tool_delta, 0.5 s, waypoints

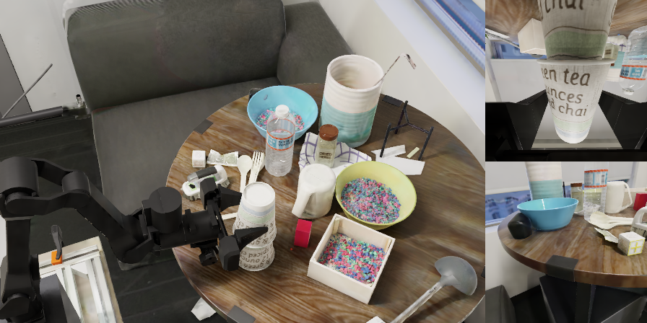R 26 848 600, 95 7 29, -29 2 96, 72. Camera 989, 0 76 66, 100 0 0

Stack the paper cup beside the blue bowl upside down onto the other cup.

R558501504500500500497
